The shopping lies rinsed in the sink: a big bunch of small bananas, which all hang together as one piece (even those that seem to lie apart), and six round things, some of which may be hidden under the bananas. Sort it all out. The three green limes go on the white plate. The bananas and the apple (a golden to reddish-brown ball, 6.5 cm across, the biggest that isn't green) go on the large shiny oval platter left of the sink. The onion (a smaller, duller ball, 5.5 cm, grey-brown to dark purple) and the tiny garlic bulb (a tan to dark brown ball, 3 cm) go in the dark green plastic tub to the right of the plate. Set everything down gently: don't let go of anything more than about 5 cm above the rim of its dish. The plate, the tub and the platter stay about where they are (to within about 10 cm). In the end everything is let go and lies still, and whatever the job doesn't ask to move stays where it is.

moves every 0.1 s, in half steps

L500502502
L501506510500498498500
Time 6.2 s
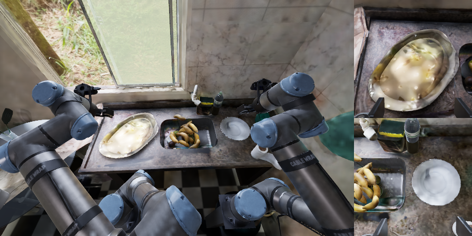C550 R584640370497590543600501505087 L401639364501589546600497505088

L502512522500496494500
L505520536499492490500
L510530553499490486500
L517540567499486482500
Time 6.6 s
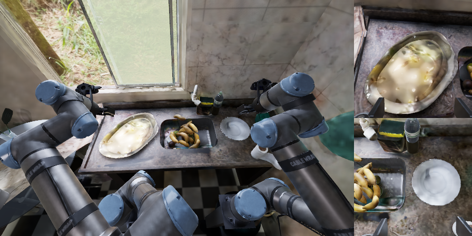C550 R584640370497590543600501505087 L402641368502589545600494507088

L526552582497484480500
L537564597498480476500
L550576608496478474500
L566590615494476470500
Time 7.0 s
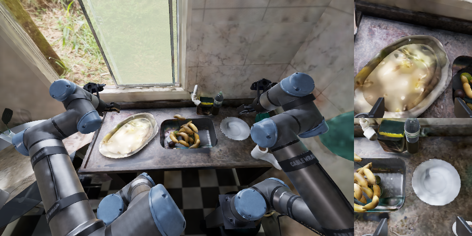C550 R584640370497590543600501505087 L406648379507589545598484515088

L584602620492474467500
L602612622490472465500
L622624619488470465500
L640634614486468465500
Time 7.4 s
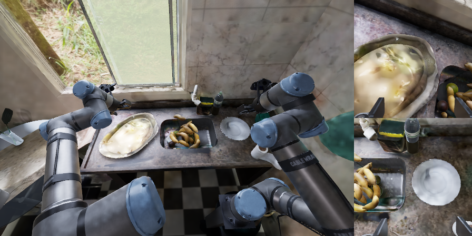C550 R584640370497590543600501505087 L417661394515589543592471527088

L659642604484468465500
L676650593482468465500
L689656576481468465500
L700660561479468464500
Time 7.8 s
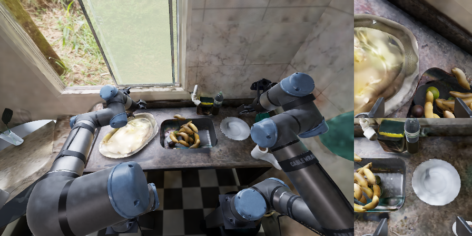C550 R584640370497590543600501505087 L434676405522589540584462539088

L656624539484476475500
L661624524484476475500
L666626510482476477500
L679636497480474474500
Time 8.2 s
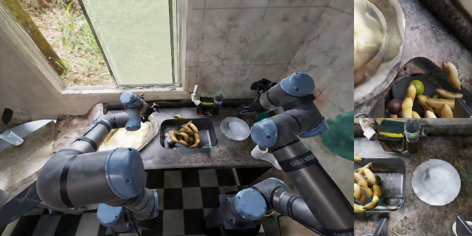C550 R584640370497590543600501505087 L457694410529589536572455553088

L688642483478474474500
L689644471476474476500
L681638461478476478500
L668628452477476480500
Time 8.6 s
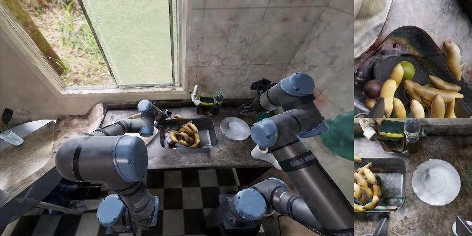C550 R584640370497590543600501505087 L479711407534589531561454564088

L652616447479478482500
L630602445481482487500
L610586448485484489500
L585568456487488491500
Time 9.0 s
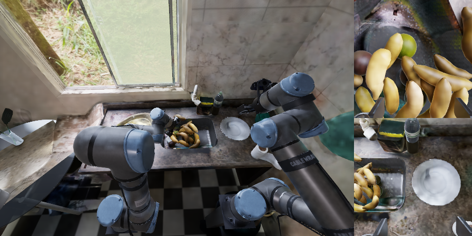C550 R584640370497590543600501505087 L496723401537589527553456572088

L561550466490492493500
L538532479494494496500
L521520487
L513510493
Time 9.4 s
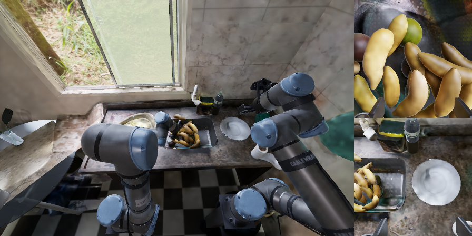C550 R584640370497590543600501505087 L501728398538589525550457575088

L506506496
L504504496
L502502498
hold
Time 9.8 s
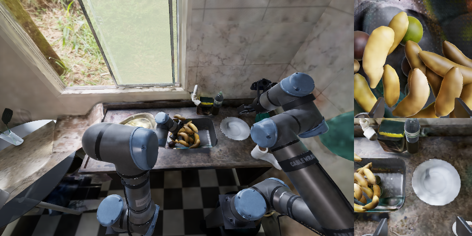C550 R584640370497590543600501505087 L502728398538589525549457576088

hold
hold
L504506502500500500460
L506512504500500500460
L508516505502500500460
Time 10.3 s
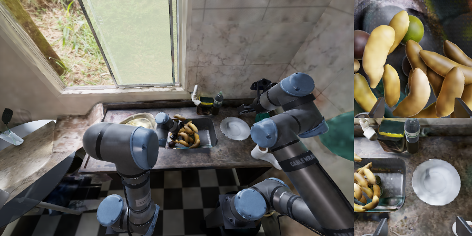C550 R584640370497590543600501505087 L502729398539589525549457576088

L510518507
L509520509504502502472
L509520509504502502488
L509522511
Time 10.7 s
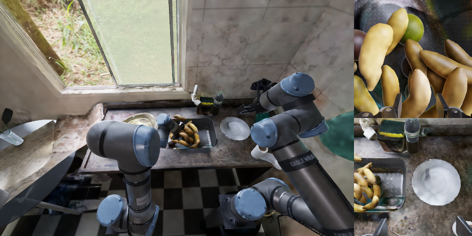C550 R584640370497590543600501505087 L503732398538589526550457575046

L511524511
L511526511
L511528511
L511528511
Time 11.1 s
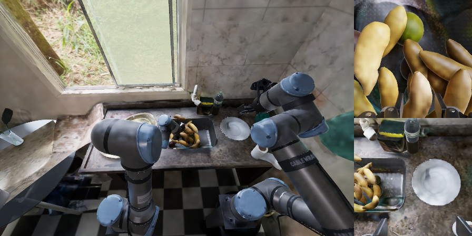C550 R584640370497590543600501505087 L505735399538589526550456574044

L511528513
L511528513
L513528513
L511526511
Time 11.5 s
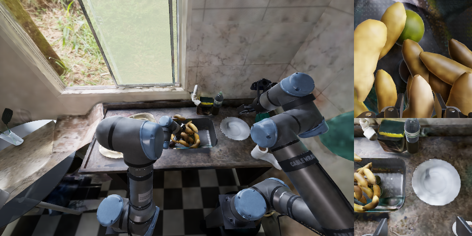C550 R584640370497590543600501505087 L506739401538589526550456574044

L511526511
L507520509500498500460
L506516506500498500460
L504510506500500500460
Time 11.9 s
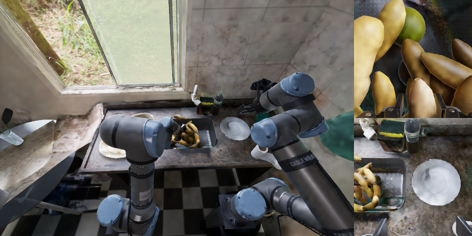C550 R584640370497590543600501505087 L508741401538589527550456575037

L502504504
L500496504494500506471
L498480504485500509475
L497470508479500513475
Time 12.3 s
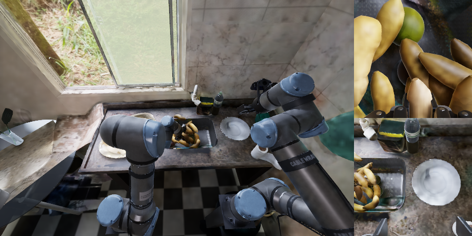C550 R584640370497590543600501505087 L508741402537590524551459576027

L497460510477500516475
L499452514475500516490
L501450516475502516490
L499448516475502516490
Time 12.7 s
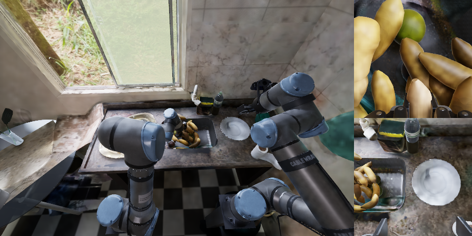C550 R584640370497590543600501505087 L508737403531594514553471579026

L499448516475502516490
L499446514475502516490
L499446512473500516490
L499446510477500514490
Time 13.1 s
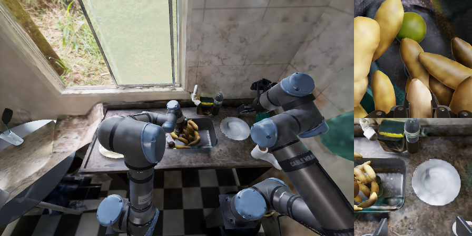C550 R584640370497590543600501505087 L508732404525597504555482581026

L499446508481500511490
L500448502485498507490
L498450500490498503490
L498450496492498501490
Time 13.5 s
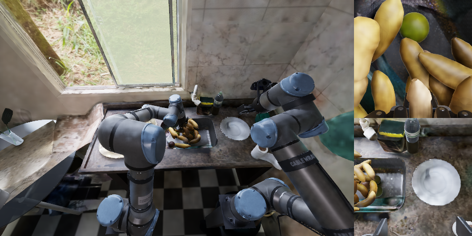C550 R584640370497590543600501505087 L507726404521598495555492583026

L498446496494498500490
L498446494494498500490
L498446494494496498490
L498446494494496498490
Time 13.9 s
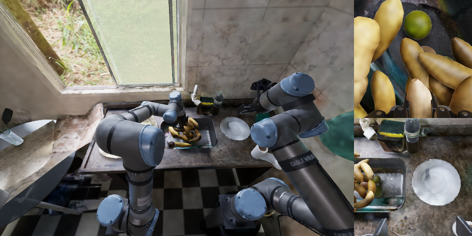C550 R584640370497590543600501505087 L507722403521598493555495583026

L496446494494496498490
L498458496
L498468498
L498478502
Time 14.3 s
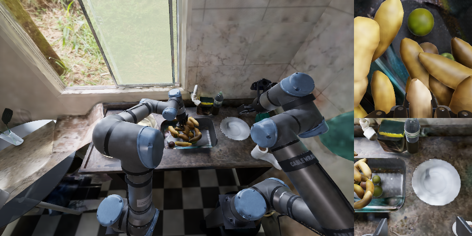C550 R584640370497590543600501505087 L507717402521597490554497584026

L498484504
L498488504
L500490504
L500494504
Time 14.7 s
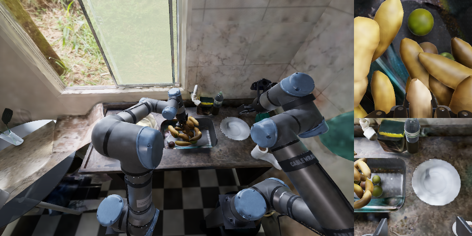C550 R584640370497590543600501505087 L507715402522597490553497584026

hold
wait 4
L496502500
L486502503500504502490
L467504508502508502490
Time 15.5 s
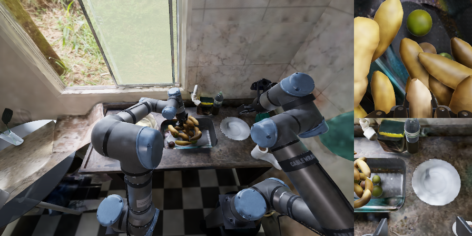C550 R584640370497590543600501505087 L507715403522597491554496584026

L443504514502514504490
L418504518504520506490
L394502522504526506490
L372502523503532508490
